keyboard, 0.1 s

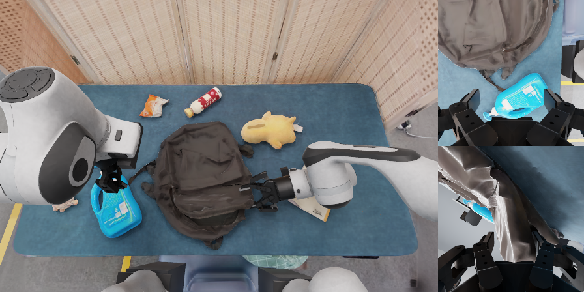R 86 800 158, -93 34 -15, 31 50 -81, 52. L -237 563 184, 2 100 -1, -6 -1 -100, 85. Camera 878, -1 92 40, 100 1 0

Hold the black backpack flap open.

R> a2 r2 w3 k2 e1
